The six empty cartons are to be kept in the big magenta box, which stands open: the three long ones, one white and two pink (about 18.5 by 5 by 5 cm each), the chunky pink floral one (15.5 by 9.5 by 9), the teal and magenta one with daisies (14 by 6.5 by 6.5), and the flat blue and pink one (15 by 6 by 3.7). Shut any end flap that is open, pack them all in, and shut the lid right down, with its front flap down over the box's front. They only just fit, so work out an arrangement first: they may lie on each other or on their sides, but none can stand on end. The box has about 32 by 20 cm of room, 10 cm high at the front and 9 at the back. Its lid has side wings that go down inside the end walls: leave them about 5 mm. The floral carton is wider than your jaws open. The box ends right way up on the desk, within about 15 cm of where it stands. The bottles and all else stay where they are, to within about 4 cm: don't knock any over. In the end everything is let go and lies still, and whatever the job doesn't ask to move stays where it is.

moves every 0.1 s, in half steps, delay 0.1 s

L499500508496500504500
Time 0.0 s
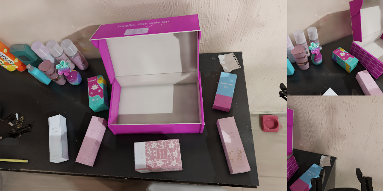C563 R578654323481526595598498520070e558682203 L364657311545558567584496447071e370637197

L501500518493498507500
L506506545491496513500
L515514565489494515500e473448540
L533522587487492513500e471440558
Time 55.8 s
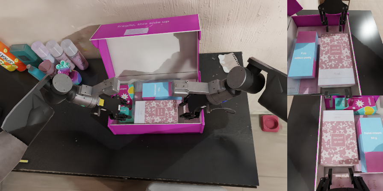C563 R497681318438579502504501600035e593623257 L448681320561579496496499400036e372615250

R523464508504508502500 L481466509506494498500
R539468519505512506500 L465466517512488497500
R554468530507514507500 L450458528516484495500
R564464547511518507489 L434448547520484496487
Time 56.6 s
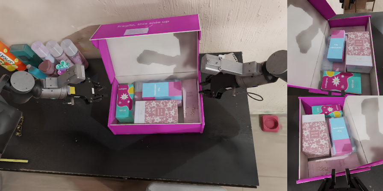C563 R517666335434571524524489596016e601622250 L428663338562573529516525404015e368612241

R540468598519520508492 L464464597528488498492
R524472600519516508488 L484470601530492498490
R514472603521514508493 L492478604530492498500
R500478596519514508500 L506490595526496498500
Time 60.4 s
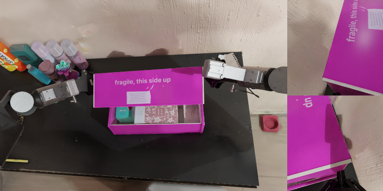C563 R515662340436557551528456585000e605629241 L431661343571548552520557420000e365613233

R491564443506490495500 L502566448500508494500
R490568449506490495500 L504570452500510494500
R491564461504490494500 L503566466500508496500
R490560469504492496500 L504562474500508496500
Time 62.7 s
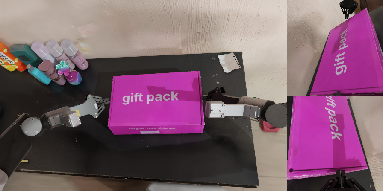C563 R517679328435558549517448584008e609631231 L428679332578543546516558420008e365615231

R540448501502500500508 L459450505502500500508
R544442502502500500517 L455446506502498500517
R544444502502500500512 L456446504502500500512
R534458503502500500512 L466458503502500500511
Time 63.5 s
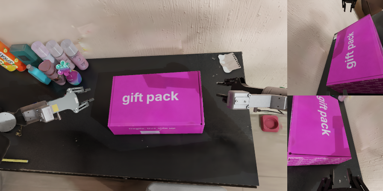C563 R528666328435558549517448584029e612625226 L417665333578542547516559421030e364613226

hold
hold
hold
hold
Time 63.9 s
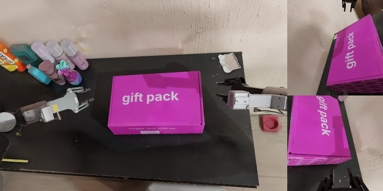C563 R528665328434557549517448584029e612625226 L417665333578542547516558420030e364613226

hold
hold
hold
hold
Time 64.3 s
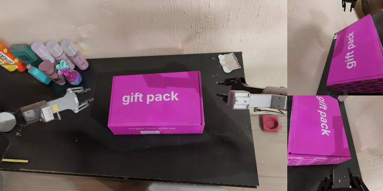C563 R528665328434557549517448584029e612625226 L417665333578542547516558420030e364613226

hold
hold
hold
hold
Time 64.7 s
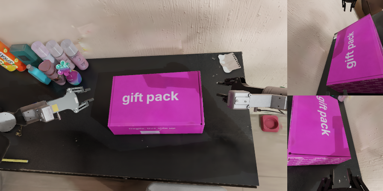C563 R528665328434557549517448584029e612625226 L417665333578542547516558420030e364613226

done
